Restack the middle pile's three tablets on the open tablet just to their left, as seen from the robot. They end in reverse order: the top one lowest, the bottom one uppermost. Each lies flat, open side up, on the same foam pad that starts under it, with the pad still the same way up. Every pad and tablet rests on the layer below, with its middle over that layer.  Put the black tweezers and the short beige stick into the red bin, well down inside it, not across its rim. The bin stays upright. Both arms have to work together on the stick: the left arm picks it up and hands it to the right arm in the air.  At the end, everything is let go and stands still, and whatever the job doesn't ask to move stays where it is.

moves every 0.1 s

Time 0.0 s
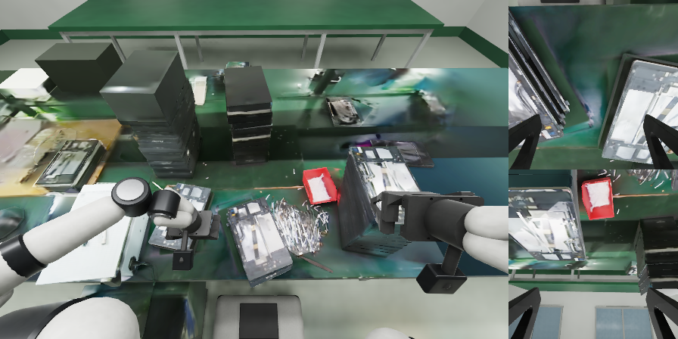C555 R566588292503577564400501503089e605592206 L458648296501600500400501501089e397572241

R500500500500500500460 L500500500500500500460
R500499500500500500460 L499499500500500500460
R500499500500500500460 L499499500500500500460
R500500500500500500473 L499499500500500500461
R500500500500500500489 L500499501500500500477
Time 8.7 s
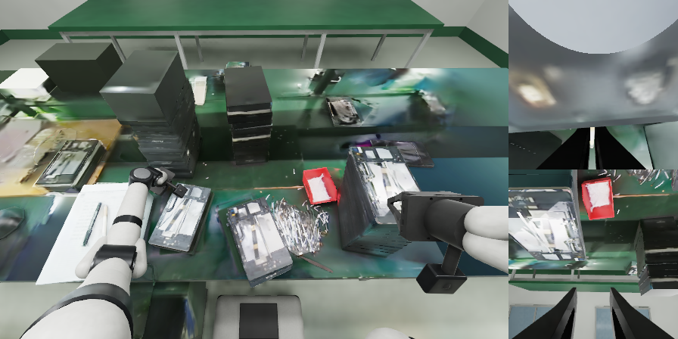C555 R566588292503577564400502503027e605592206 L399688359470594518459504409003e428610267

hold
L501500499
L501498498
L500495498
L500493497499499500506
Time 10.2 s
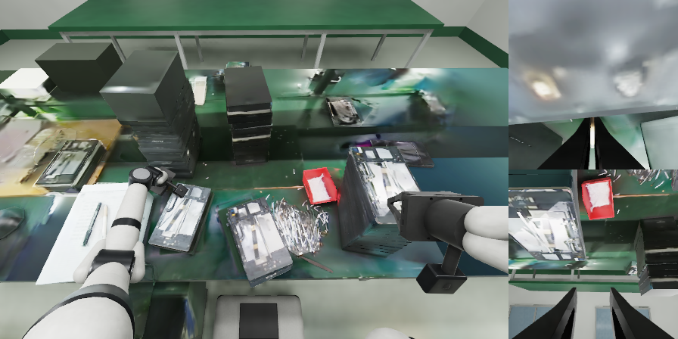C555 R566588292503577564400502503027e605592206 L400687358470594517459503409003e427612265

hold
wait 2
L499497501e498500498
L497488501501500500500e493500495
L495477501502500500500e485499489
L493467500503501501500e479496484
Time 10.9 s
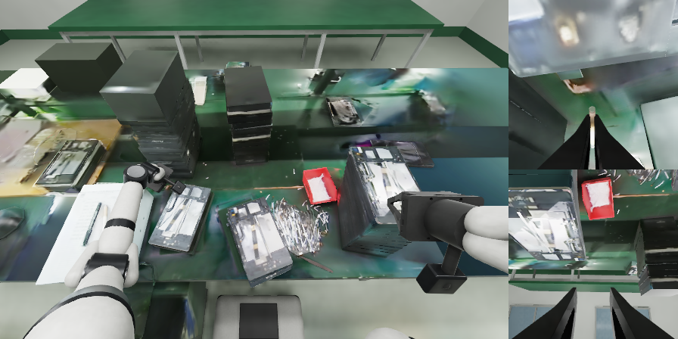C555 R566588292503577564400502503027e605592206 L400679359471594519459506409003e423611263

L497464495502503501500e475495481
L506465488499505500500e474493478
L515468482497506500500e474491477
L522471477496508500500e476489478
L526478473494509499500e478488479
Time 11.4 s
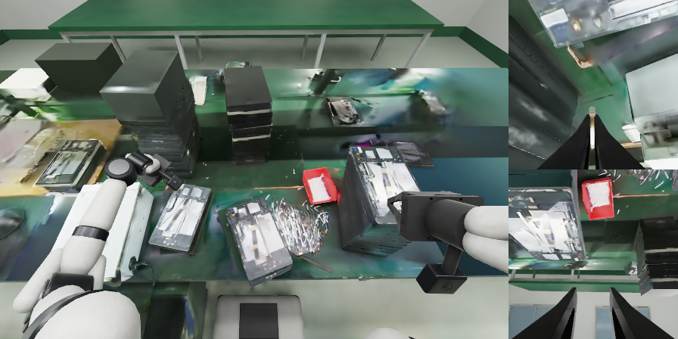C555 R566588292503577564400502503027e605592206 L407661353475594521450506414003e412607253

L525486471493508500500e482488483
L521491474494507500500e487491487
L514496482495505500500e492495491
L503501491497502500500e497498497
L499502497
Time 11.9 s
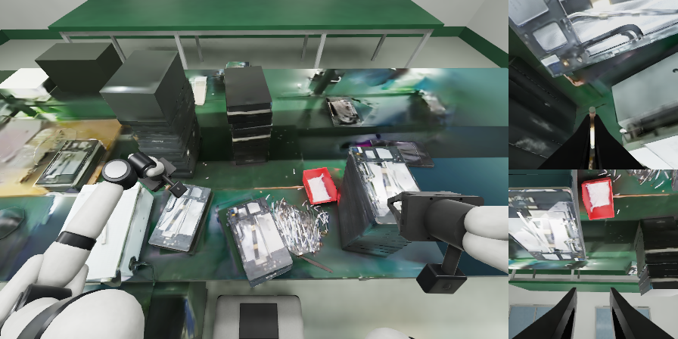C555 R566588292503577564400502503027e605592206 L415657345477596516443500418003e407603249

L500502499
L501502499
L501502499
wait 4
L502500501501501500500e500500500
L507499504503503499500e499497500
L514497508505506498500e497494500
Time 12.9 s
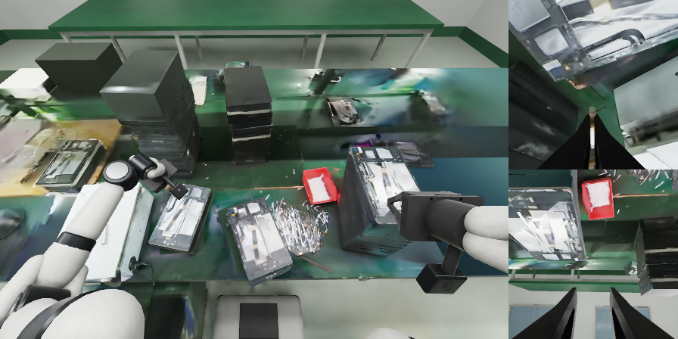C555 R566588292503577564400502503027e605592206 L417658345478596517441501419003e406603248

L522493512508509497500e496490501
L528489515511511496500e495487501
L533486515512513495500e494484501
L538487511512515493500e493482500
L542486508513516492500e493480499
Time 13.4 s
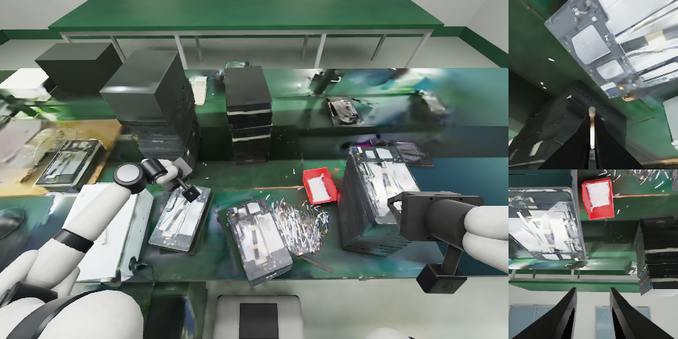C555 R566588292503577564400502503027e605592206 L435656349496593536425521437003e404596248

L545484503513517490500e493478498
L546484497512517489500e493477497
L544483491511516488500e493476496
L544482486510516487500e494476495
L541481482509515486500e494477494
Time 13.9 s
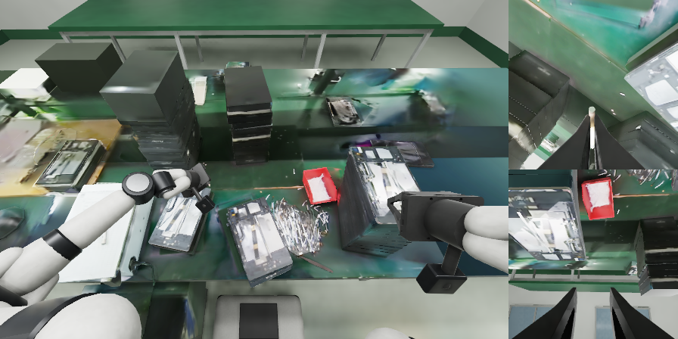C555 R566588292503577564400502503027e605592206 L460650343531583547420549466003e401586246

L538480478508514486500e495477494
L534480475507512486500e495478493
L528480476506510486500e496480493
L523480478506509487500e497482493
L518482480505507489500e498484494
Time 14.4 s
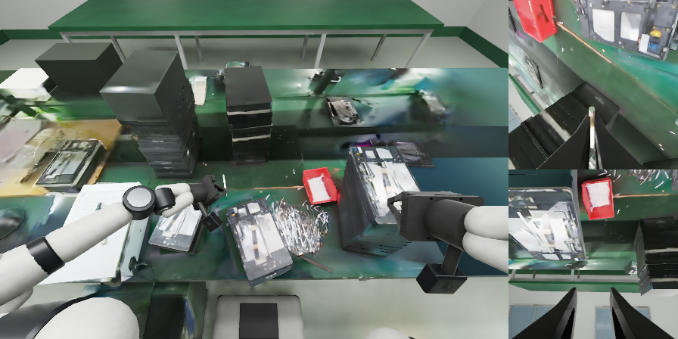C555 R566588292503577564400502503027e605592206 L476642329560567545431571486003e399577243

L514484483504506491500e498487495
L509487489503504494500e499490496
L505491495502502497500e500493498
L503494499e500497499
L500495502
